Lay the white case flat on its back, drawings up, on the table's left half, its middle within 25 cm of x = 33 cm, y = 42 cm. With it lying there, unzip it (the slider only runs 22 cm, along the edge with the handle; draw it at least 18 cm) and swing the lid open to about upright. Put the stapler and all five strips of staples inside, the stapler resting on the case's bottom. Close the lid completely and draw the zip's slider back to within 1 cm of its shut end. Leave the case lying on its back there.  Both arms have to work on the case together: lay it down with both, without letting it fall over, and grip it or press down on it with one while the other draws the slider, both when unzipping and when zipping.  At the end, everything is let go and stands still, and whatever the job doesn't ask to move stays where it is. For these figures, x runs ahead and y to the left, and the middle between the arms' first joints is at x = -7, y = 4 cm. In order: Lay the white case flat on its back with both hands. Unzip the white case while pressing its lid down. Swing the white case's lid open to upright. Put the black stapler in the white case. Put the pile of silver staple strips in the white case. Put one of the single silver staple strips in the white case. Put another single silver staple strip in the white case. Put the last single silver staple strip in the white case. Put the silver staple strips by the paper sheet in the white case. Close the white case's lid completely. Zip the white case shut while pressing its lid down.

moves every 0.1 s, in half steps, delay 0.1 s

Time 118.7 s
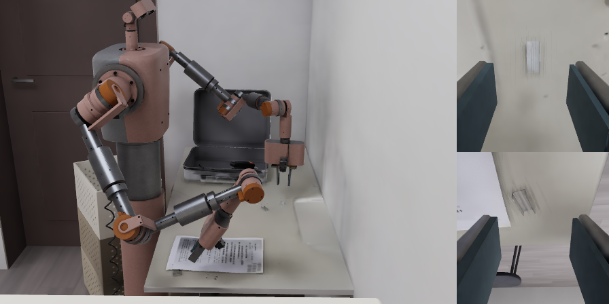C522 R477719576448585505491500400032e442687554 L554716698501600499402501520034e512651768

L501648526e475556507
L496580521e484530504
L498518504
hold
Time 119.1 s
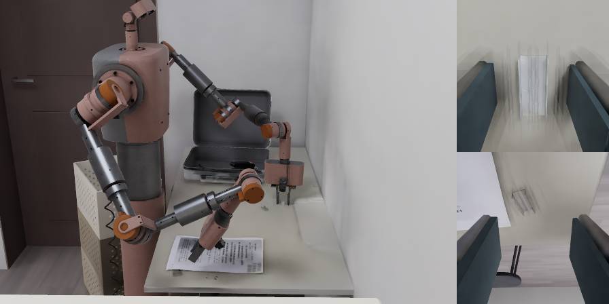C522 R477719576448585505491500400032e442687554 L555736701500600500402501520034e509658770

hold
hold
L502502500500500500466
L500502500500500500466
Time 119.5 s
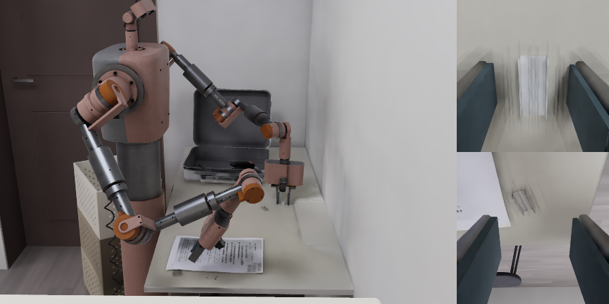C522 R477719576448585505491500400032e442687554 L555736701500600500402500520024e509657769

L502500500500500500486
L500500502500500500489
L500502500500500500489
L500500500500500500489
L500480500
L500460500
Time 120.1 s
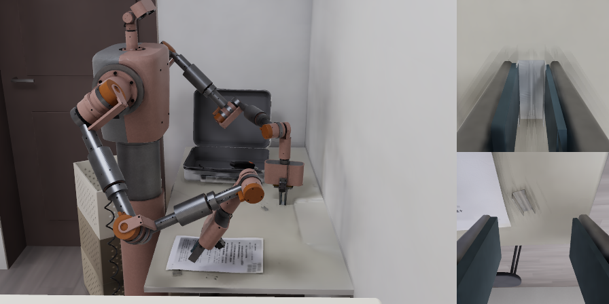C522 R477719576448585505491500400032e442687554 L555735700500600500402500521011e509657769

L500430500
L502408500e504492496
L502400498e503490492
L500402496
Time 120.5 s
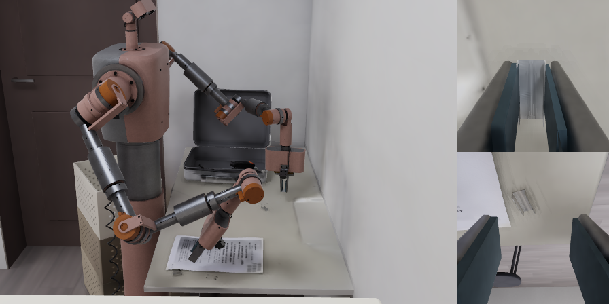C522 R477719576448585505491500400032e442687554 L555720702501600500402500520011e511654770

L500426496
L502448500
L500474500
L500492498
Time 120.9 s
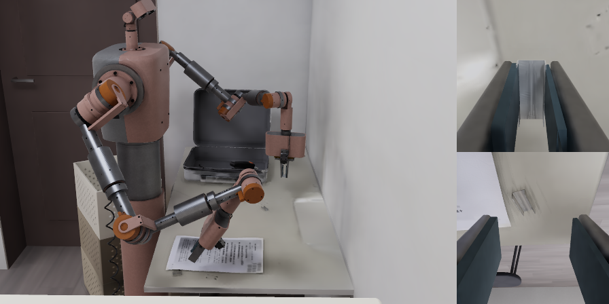C522 R477719576448585505491500400032e442687554 L555707701501600500402501520011e512650769

hold
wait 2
L496500502e498506502
L485500512e491526509
L472500525496500502490e478552516
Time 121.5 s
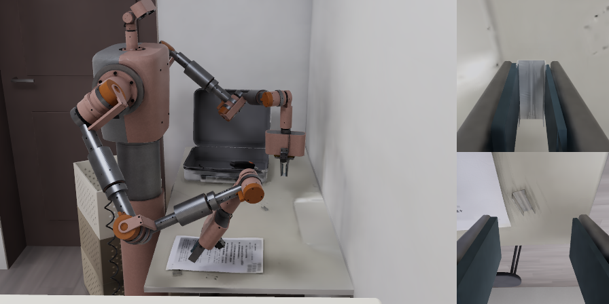C522 R477719576448585505491500400032e442687554 L554706701501600500402501521011e511652770

L464502540494496503490e466574524
L462502562496490500490e453588529
L460502584496486498490e441596530
L457504607496478498490e429598535
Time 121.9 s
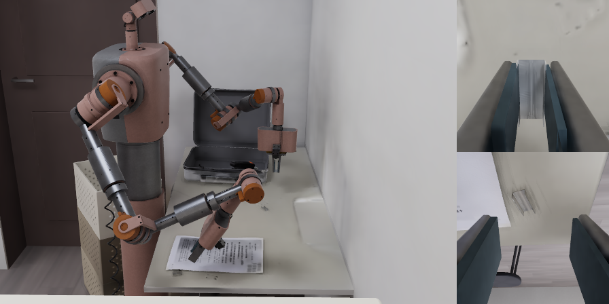C522 R477719576448585505491500400032e442687554 L547706712500600497401501516011e504666774

L453508627498470500490e421594536
L448510638500466500490e417584533
L442512639502464502490e419572530
L440512625502466504490e428558527
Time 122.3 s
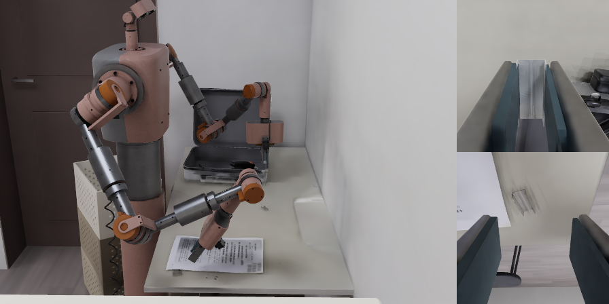C522 R477719576448585505491500400032e442687554 L537707739502600497400501494011e489685781

L448510598502472502490e444542522
L466506558502482502490e465524514
L486504522500494500490e486508505
L498502504
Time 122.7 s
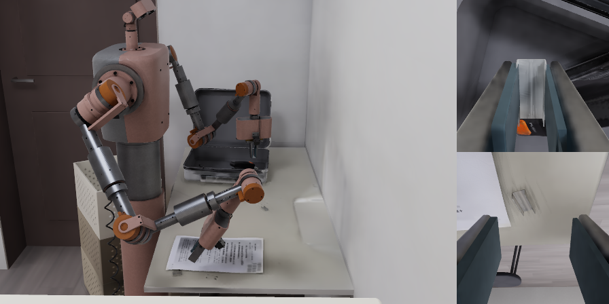C522 R477719576448585505491500400032e442687554 L528709756500600499403500478011e479692785

hold
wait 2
L502524498e483508494
L503582494498498502490e444528486
L498628500500498502490e414542483
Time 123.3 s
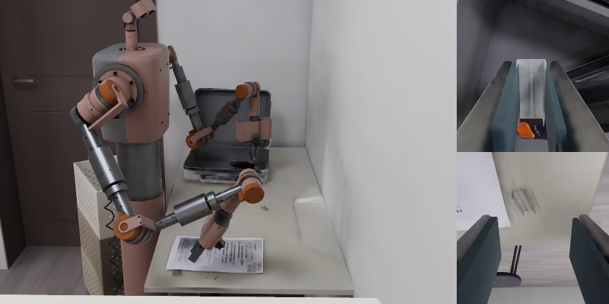C522 R477719576448585505491500400032e442687554 L529713757501600499403501477011e475694785

L490610505e424534486
L490552505e463514494
L496512500
hold
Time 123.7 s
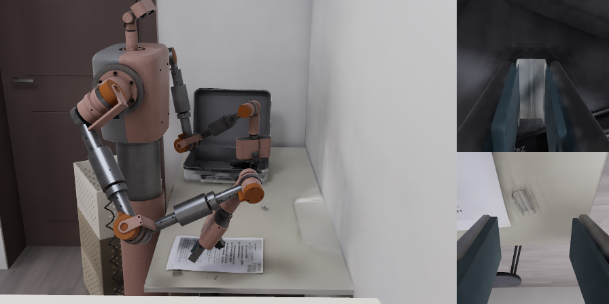C522 R477719576448585505491500400032e442687554 L528730757500600500403500477011e464700782

hold
hold
L500500500500500500523
L500500500502500500523
L500500500502500500511
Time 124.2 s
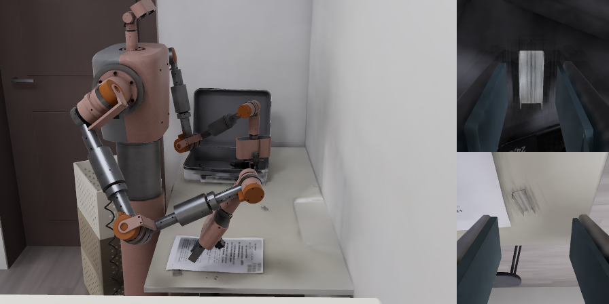C522 R477719576448585505491500400032e442687554 L528730757500600500403500477028e464700782

hold
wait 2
L500488500
L500476500
L502448500e536486518
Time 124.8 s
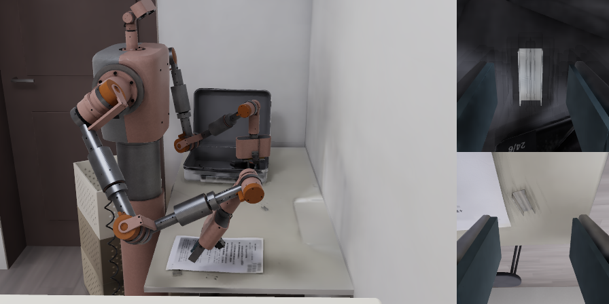C522 R477719576448585505491500400032e442687554 L528729757500600500403500477033e465699782

L502424500e552478519
L504408504
L502404500
L502422498
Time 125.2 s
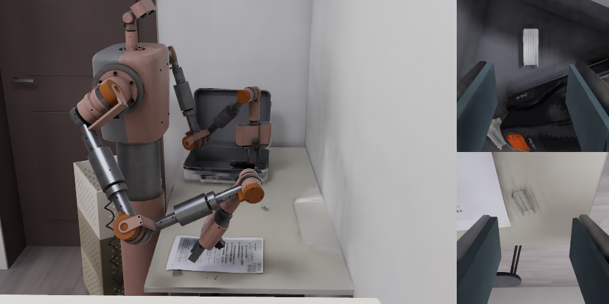C522 R477719576448585505491500400032e442687554 L528713758500600501403500477033e474695783

L504440498e545474509
L502468500e530484521
L502490504
hold
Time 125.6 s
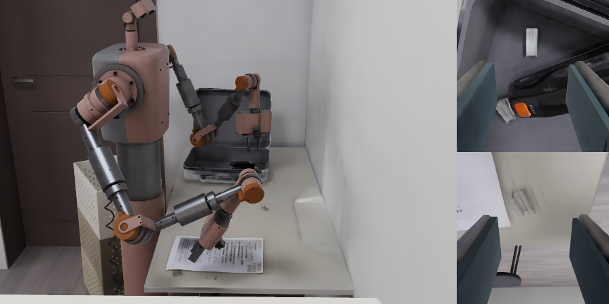C522 R477719576448585505491500400032e442687554 L528702756500600499403500476033e482690782

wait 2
L507502489498500498500e502498500
L520502456496500496500e512492495
L533504412493498493500e523482488
L542508375491498491500e530476481
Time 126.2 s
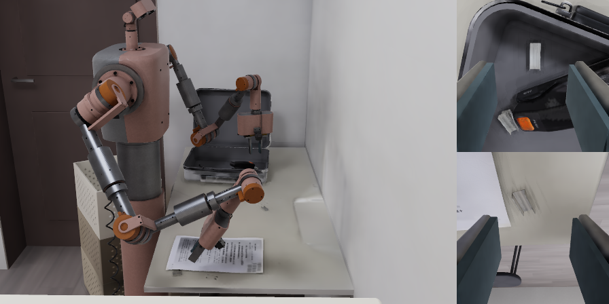C522 R477719576448585505491500400032e442687554 L530703753501600498403501476033e482690782

L537512349489496491500e536468476
L528518336487494493500e540464474
L514524338486494497500e540460474
L501528349488490499500e538460474
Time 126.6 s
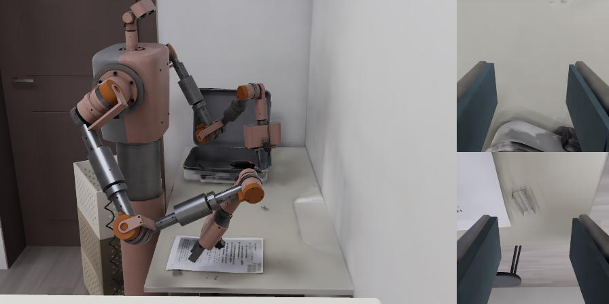C522 R477719576448585505491500400032e442687554 L538706718508599488405504469033e490682777

L495530368490488501500e534462474
L491530392492490501500e528466477
L490526425494490501500e520474484
L494516458e511484491
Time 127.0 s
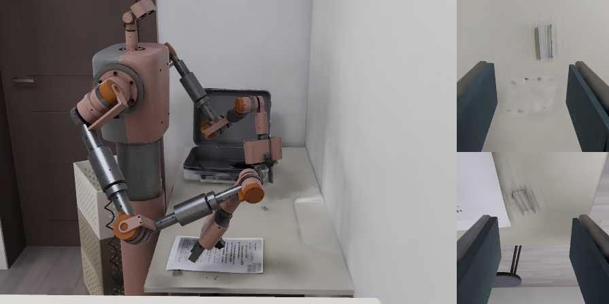C522 R477719576448585505491500400032e442687554 L537712694509598482408501461033e496676772

L499506486e505492493
hold
hold
hold
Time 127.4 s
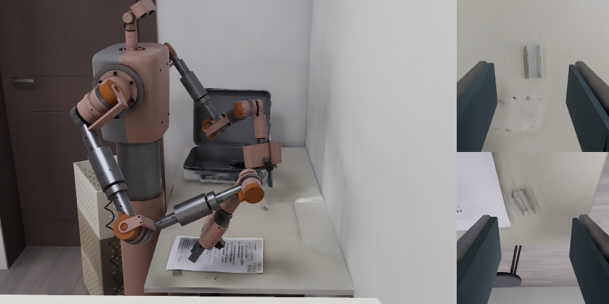C522 R477719576448585505491500400032e442687554 L537714689509598481409501459033e497675771

hold
L502546496e482520498
L503630494e445554496
L496652498e437560496
L488584503e466530499
L496520502
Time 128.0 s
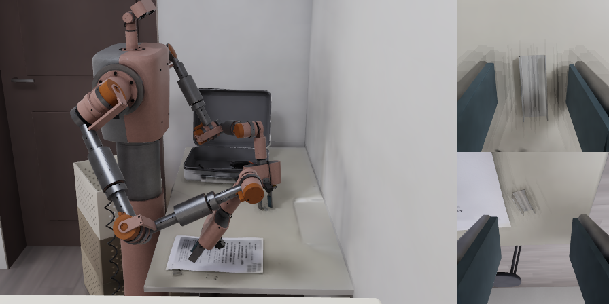C522 R477719576448585505491500400032e442687554 L537734688510598481409501459033e490682771

L492520497e490508499
L494510501
hold
hold
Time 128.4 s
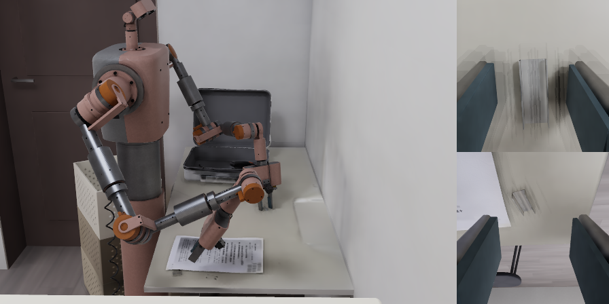C522 R477719576448585505491500400032e442687554 L537735688510598480409501459033e489682770

hold
L498502500500500502466
L498502500500500502466
L500498498500500500487
L500502502500500500489
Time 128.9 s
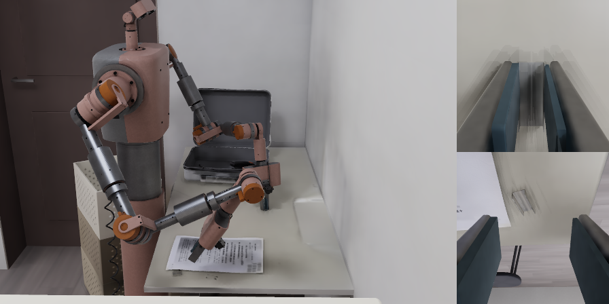C522 R477719576448585505491500400032e442687554 L536735687509598480409500459011e489682770

L500502502500500500490
L500502500500498500490
L500482502
L498460504
L498430504
L498408504e538464502
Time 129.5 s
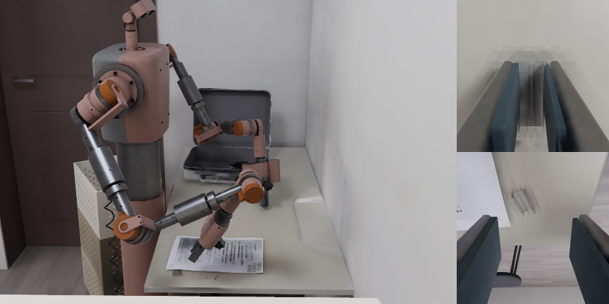C522 R477719576448585505491500400032e442687554 L536732688509598480409500459011e489682770

L500402502e545458504
L502402504
L500424504
L500446500
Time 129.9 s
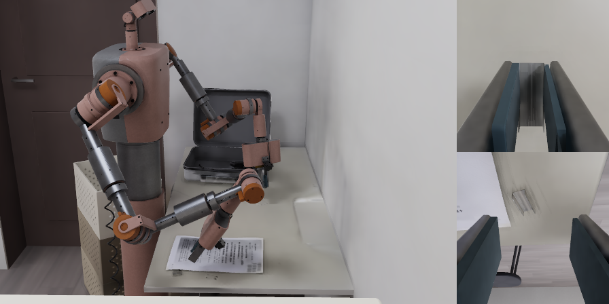C522 R477719576448585505491500400032e442687554 L536711689509598481409500458011e497674770

L500474500e521478506
L502492500e517486510
hold
hold
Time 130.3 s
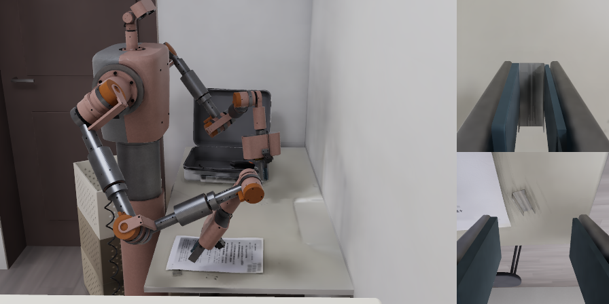C522 R477719576448585505491500400032e442687554 L535706689509597480409500459011e500671770

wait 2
L505496506e500500500
L520488520500494498490e494508503
L540478542498488496490e488516505
L555472569496480496490e481524510
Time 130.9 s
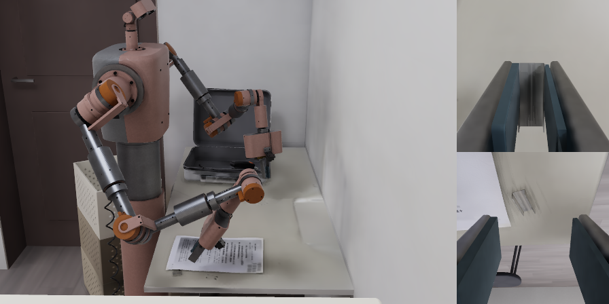C522 R477719576448585505491500400032e442687554 L539704692511597480410501456011e499672771

L564472598496472496490e475532513
L563476630498466496490e469536513
L554486659500458500490e463538514
L537500683502452504490e461538514
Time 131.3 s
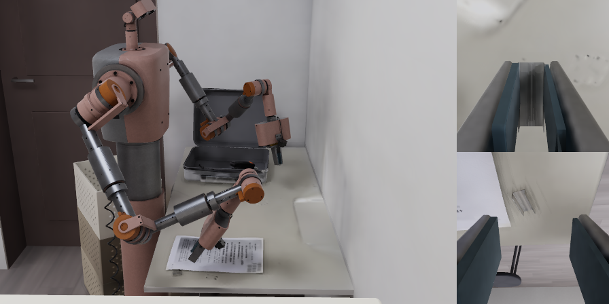C522 R477719576448585505491500400032e442687554 L552699716518597482422503438011e493678773

L512512700505450510490e457538514
L483524705505448514490e457536512
L456530697506446516490e455534513
L432534680506448519490e457530510
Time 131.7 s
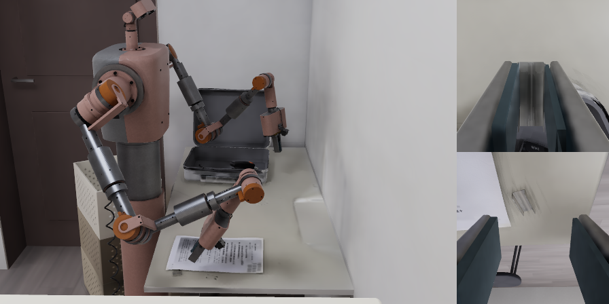C522 R477719576448585505491500400032e442687554 L552702758515599492449501414011e485686776

L419532653504454520490e463526508
L420528619504462518490e466522505
L432520585503470514490e474516505
L458512546501482508490e484508504
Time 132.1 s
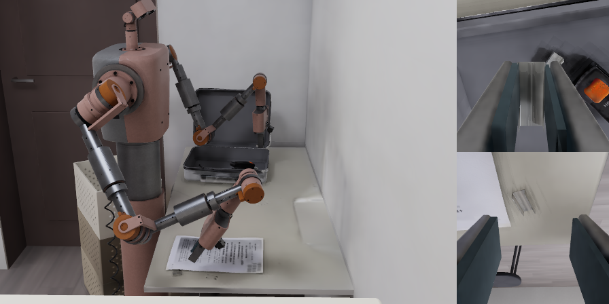C522 R477719576448585505491500400032e442687554 L536708787503600499477500403011e478691777

L484504518500494502490e494504501
L496500504
hold
hold
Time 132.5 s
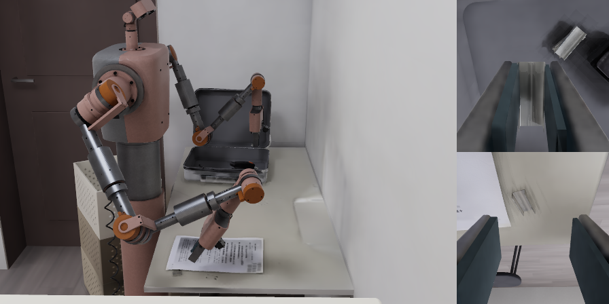C522 R477719576448585505491500400032e442687554 L533709791501600500482500402011e475693779

hold
L504526502e485510514
L508584503e452534543
L498628502e424546566
L486610499e433536557
L488550501e469516527
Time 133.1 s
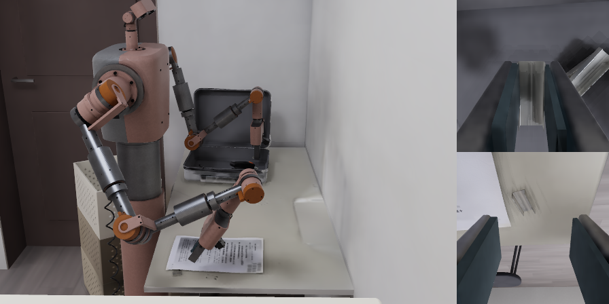C522 R477719576448585505491500400032e442687554 L533726791502600499483500401011e467698786

L496510502
hold
hold
hold
L500500500500500500523
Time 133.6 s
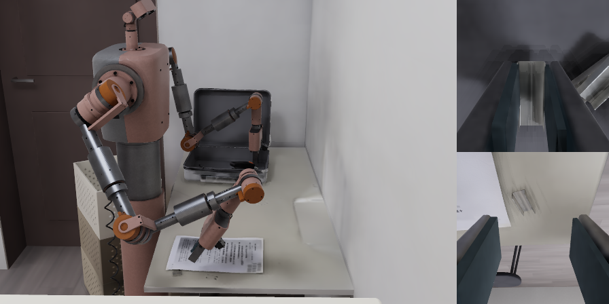C522 R477719576448585505491500400032e442687554 L532730792501600500482500402011e463700789

L500500500500500500523
L500500500500500500510
hold
hold
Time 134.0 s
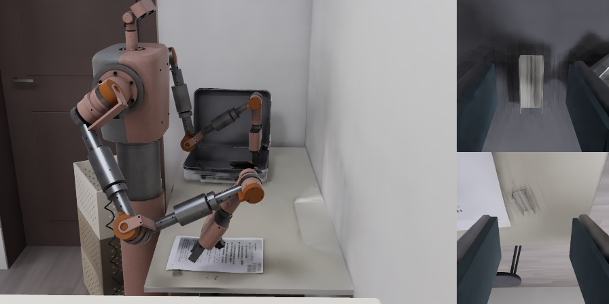C522 R477719576448585505491500400032e442687554 L532730792501600500482500402033e463700789

hold
L500488500
L500476500
L502448500
L502424498e546480519
L504410500e556474520
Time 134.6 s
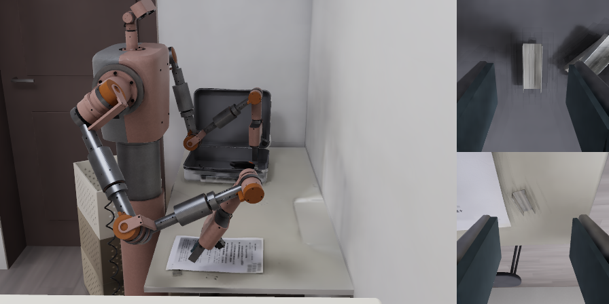C522 R477719576448585505491500400032e442687554 L532725792500600500482500402033e466699788

L502404502
L504422500
L504440500
L502470500
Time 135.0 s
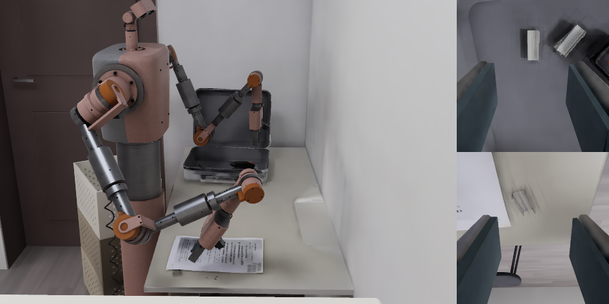C522 R477719576448585505491500400032e442687554 L532706792501600500482500402033e478693790

L502492500e507496509
Le501500510
hold
hold
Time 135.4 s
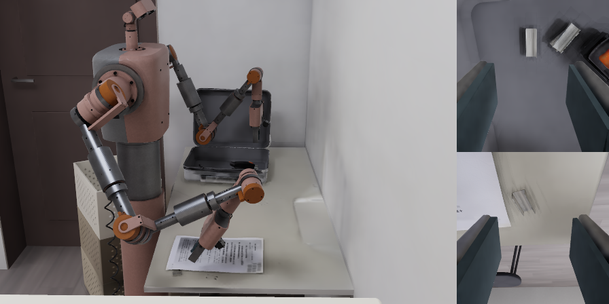C522 R477719576448585505491500400032e442687554 L532703791501600499482500402033e480691791

hold
R494510503500496496500e486508503
R479536508502486484500e450524507
R461556514505474471500e407538511
R447560513504468463500e379540514
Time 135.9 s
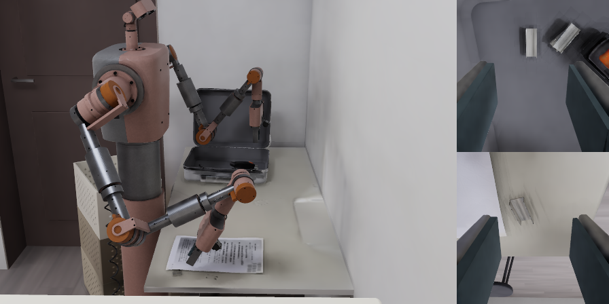C522 R474723577455589502499502400032e435689555 L532703791501600500482500402033e480691791

R445546510502468464500e369532515
R450526505499472470500e385520514
R468512503496484480500e423510510
R486504501497494492500e466502505
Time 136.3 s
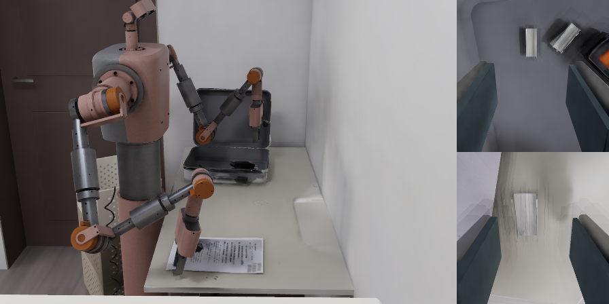C522 R464731578477597496522501402032e413695558 L532703791501600500482500402033e480691791

hold
hold
hold
hold
R500506502500500500492
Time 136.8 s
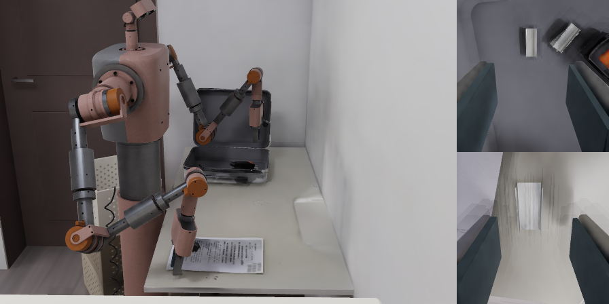C522 R463732578479598495523500403032e410696558 L532703791501600500482500402033e480691791

R498510502500500500492
R498508502
R500510500
R500512500
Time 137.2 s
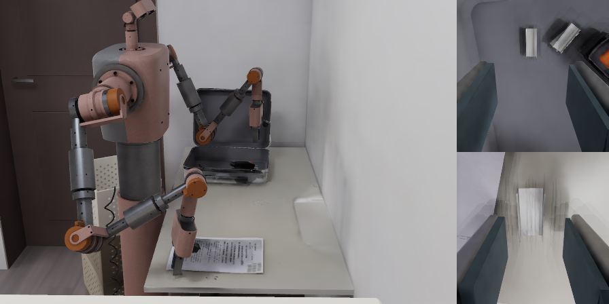C522 R464733579480598495523500403026e409696559 L532703791501600500482500402033e480691791

R498508500
R498508500
R500512500
R500510500
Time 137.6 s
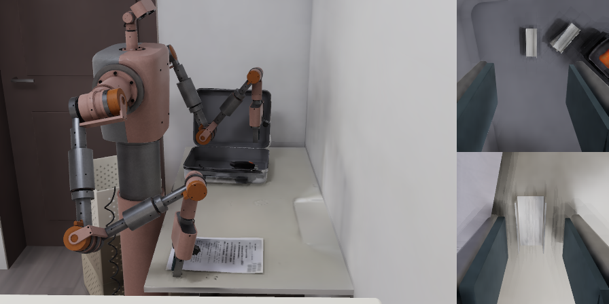C522 R464735579480598495523500403026e408696559 L532703791501600500482500402033e480691791

R498510500
R500500500
R500500500
R498502500
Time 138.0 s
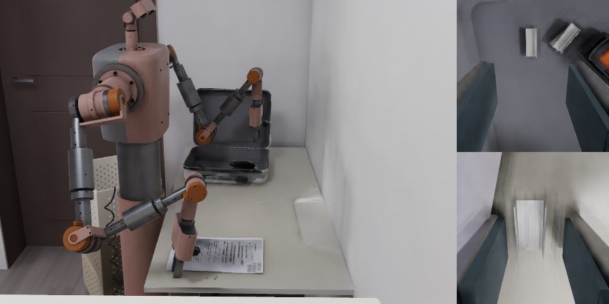C522 R464735579480598495523500403026e408696559 L532703791501600500482500402033e480691791

R500498500
R500498500
hold
R500498500
hold
R500498500500500500475
R500498500500500500475
R500500500500500500490
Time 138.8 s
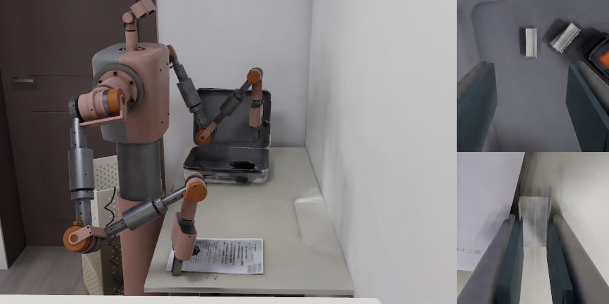C522 R463735579480598495524500403011e408696559 L532703791501600500482500402033e480691791

R500500500500500500490
R500500498500500500490
R500480500
R502462502
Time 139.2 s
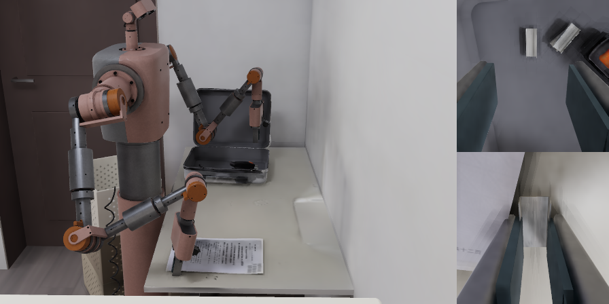C522 R463735579480598495524500403011e409696559 L532703791501600500482500402033e480691791

R506432501
R508410501
R512404501
R510404501
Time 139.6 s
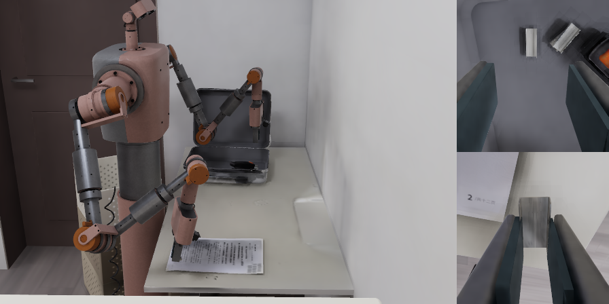C522 R463722579479598494523499403011e416695558 L532703791501600500482500402033e480691791

R508426501e565480485
R508450501e546478479
R504476500
R502492500
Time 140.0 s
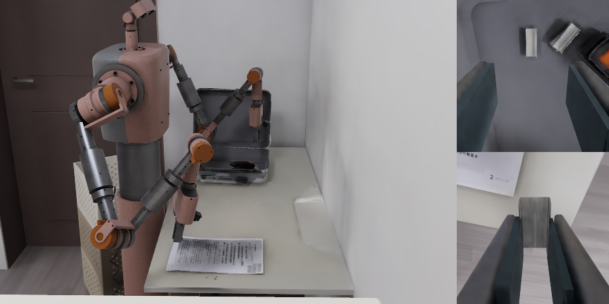C522 R465706579480598495523500403011e430692557 L532703791501600500482500402033e480691791

hold
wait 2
R511506511e505502506
R538518542508498497490e522508522
R573534585516496496490e543512546
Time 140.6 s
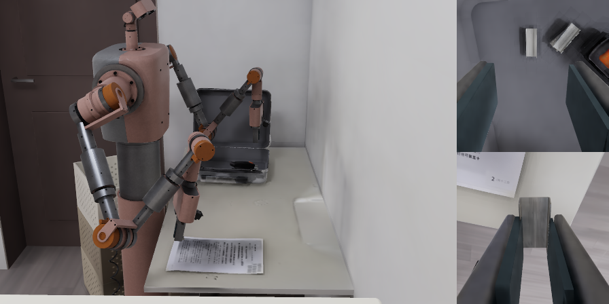C522 R466706580480598495523499403011e431692557 L532703791501600500482500402033e480691791

R601546628518496496490e563514570
R618552669518494494490e581510588
R623552705517492492490e591502603
R618550727513490491490e596490615
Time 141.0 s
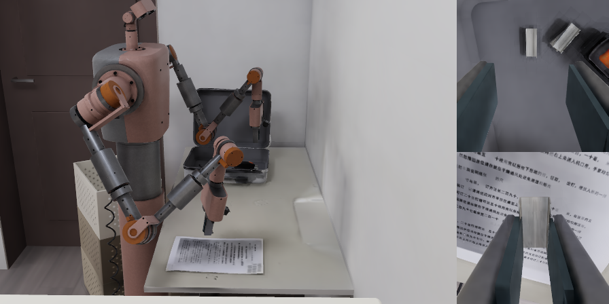C522 R489716611484598508526512404011e446694573 L532703791501600500482500402033e480691791

R607546738509488489490e595478623
R590542738503486486490e591466625
R575538724496486480490e581456622
R560534697492488477490e568450614
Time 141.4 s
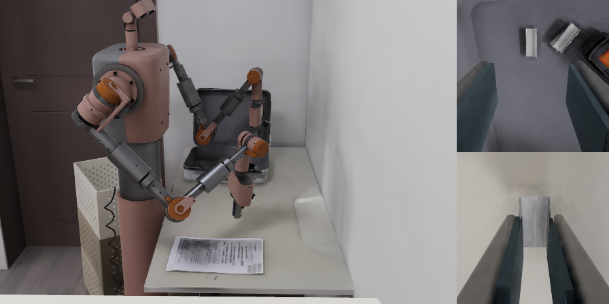C522 R509725654492599513532515406011e463690595 L532703791501600500482500402033e480691791

R549528664492490477490e552450601
R541522627492490479490e539454583
R531516589492494481490e526464562
R519508550495496488490e516478537
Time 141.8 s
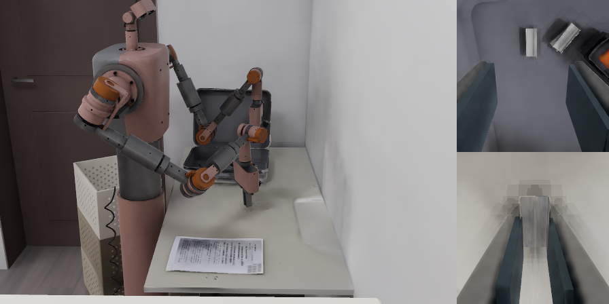C522 R521732692509599508540503408011e474680616 L532703791501600500482500402033e480691791

R506502518e505490514
hold
hold
hold
